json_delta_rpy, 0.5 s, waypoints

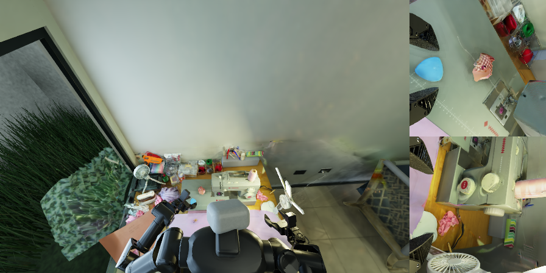R 269 -341 239, 78 21 -59, 27 -96 2, 92. L 375 202 112, 52 -43 -74, -64 -77 -1, 61. Camera -86 61 1338, 68 4 -73, 4 -100 -2

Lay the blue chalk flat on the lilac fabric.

{"left": {"position": {"x": -1.2, "y": 0.8, "z": -19.9}, "rotation": {"roll": 0.1, "pitch": 0.2, "yaw": 0.0}}}
